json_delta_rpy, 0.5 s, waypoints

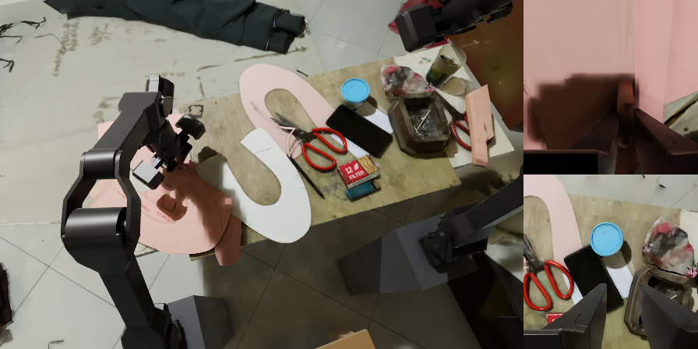R 349 -311 298, 37 5 -93, 10 -99 -1, 20. L 376 202 17, -1 -1 -100, 61 -79 0, 7. Camera 12 102 750, 35 -11 -93, -30 -95 0

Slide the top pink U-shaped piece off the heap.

{"right": {"position": {"x": -0.1, "y": -0.3, "z": -0.3}, "rotation": {"roll": 0.0, "pitch": 0.1, "yaw": 0.0}, "grip": 0.23}, "left": {"position": {"x": 0.4, "y": -0.3, "z": 29.1}, "rotation": {"roll": 0.1, "pitch": 0.2, "yaw": 0.0}, "grip": 0.00}}
